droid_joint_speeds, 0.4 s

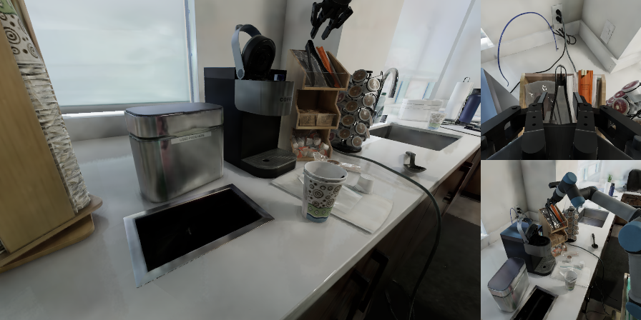R joints -204 -68 59 -123 -91 1, 770 -196 450, 62 -28 -73, -43 -90 -1, 35. Camera 279 493 305, 74 -54 -40, -58 -81 3

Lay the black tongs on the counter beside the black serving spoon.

[0.00, 0.01, 0.00, -0.01, 0.00, 0.00, 0.59]
